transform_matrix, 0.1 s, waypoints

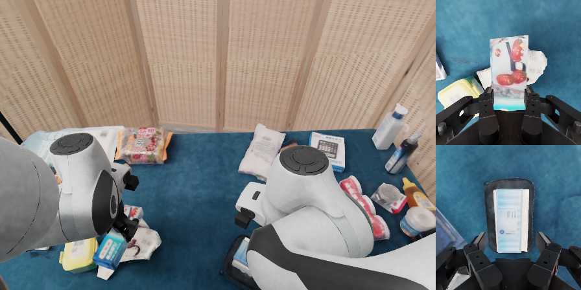R 265 -85 147, 0 0 -100, 88 -48 0, 76. L 314 287 108, -1 0 -100, -25 -97 1, 41. Camera -4 36 784, 68 1 -73, 3 -100 1
right matrix: 0.479 0.878 0.001 0.265 0.878 -0.479 -0.001 -0.085 -0.001 0.001 -1.000 0.147; gripper: 0.076
left matrix: 0.969 -0.248 -0.015 0.314 -0.248 -0.969 -0.002 0.287 -0.014 0.005 -1.000 0.108; gripper: 0.041

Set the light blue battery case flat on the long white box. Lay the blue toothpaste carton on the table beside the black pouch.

right matrix: 0.479 0.878 0.001 0.265 0.878 -0.479 -0.006 -0.084 -0.005 0.004 -1.000 0.146
left matrix: 0.967 -0.255 -0.003 0.317 -0.255 -0.967 0.005 0.288 -0.004 -0.004 -1.000 0.116; gripper: 0.032
